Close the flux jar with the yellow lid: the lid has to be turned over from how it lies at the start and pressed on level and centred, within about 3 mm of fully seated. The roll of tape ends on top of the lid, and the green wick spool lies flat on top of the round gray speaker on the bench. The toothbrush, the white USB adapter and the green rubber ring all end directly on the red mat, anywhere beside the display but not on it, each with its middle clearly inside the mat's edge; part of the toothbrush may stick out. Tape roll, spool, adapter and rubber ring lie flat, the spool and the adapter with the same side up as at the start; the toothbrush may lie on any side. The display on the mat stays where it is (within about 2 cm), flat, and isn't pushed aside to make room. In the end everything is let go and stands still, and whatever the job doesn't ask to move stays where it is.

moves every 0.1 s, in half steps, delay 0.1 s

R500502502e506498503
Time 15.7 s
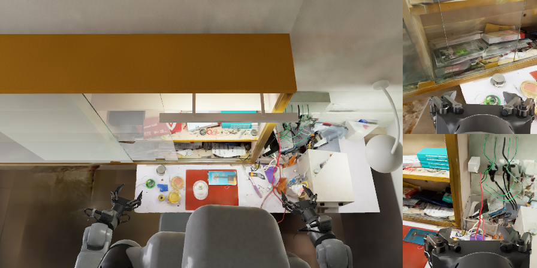C568 R592798317481558579597500523090e602730168 L427834325523558578595503470089e413756185

R499506504498498502500e519494509
R495514507496496501500e538488521
R496522512494494501500e558482532
R490528515492492503500e575476546
R489536519488492502500e587470562
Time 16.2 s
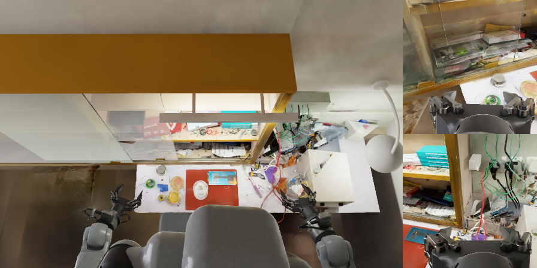C568 R592801319479560577597503525090e611727173 L427834325523558578595503470089e413756185

R485544520486490502500e596466579
R483552522484488502500e600464598
R481560524480488501500e598464614
R477566525478488499500e594464631
R473570523476486495500e584464646
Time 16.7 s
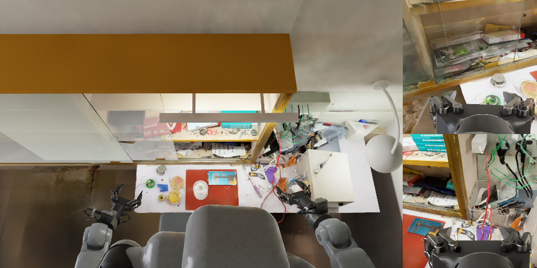C568 R590812325473569567595509529090e632719195 L427834325523558578595503470089e413756185

R467576520477486493500e572466659
R465580520475488493500e556472669
R462582515475486491500e539476677
R460580513475486489500e521482678
R457578508476488487500e503490676
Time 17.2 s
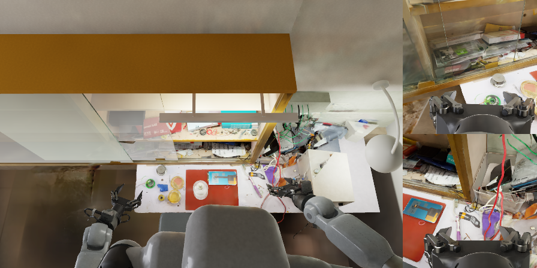C568 R583833331474584547593510534090e646712238 L427834325523558578595503470089e413756185

R453576506478486485500e486496670
R457568508482486485500e473498660
R457560508486488486500e463504644
R458558497486488484500e455508629
R460552495486488486500e451512613
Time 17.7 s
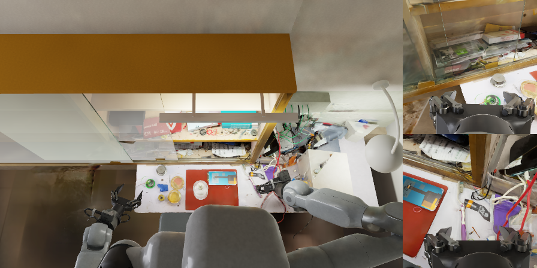C568 R574849332482593531592504540090e641712274 L427834325523558578595503470089e413756185

R464542495489490489500e454512593
R472534496491492489500e458510573
R476526495493494493500e467510554
R484516496497496496500e480506532
R494506497e490502513
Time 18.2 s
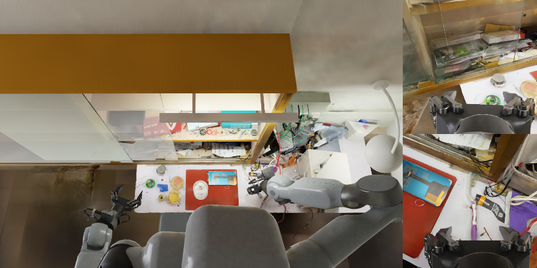C568 R568856331488596524590500544090e633714291 L427834325523558578595503470089e413756185

R498504498
hold
hold
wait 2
R500502500500500500460
R498504502500500500460
